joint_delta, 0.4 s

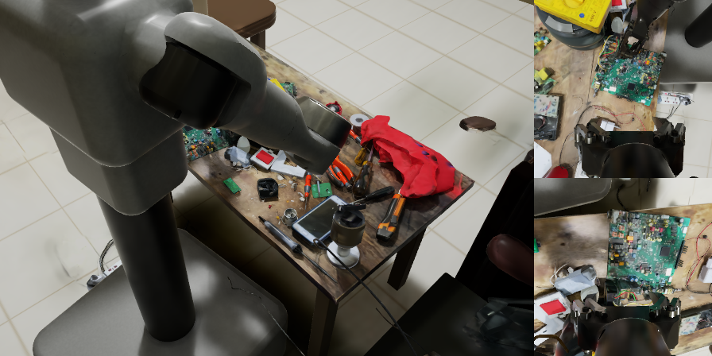R joints -19 85 -55 91 -68 -9 -81, 380 153 63, 37 11 -92, 21 96 19, 88. L joints 123 26 -60 -107 -30 24 45, 370 325 160, 0 -9 -100, -100 1 0, 88. Camera -325 -591 947, 52 44 -73, 64 -77 0

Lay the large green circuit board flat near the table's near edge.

R511509475425530495567496 L499501501500499500499500
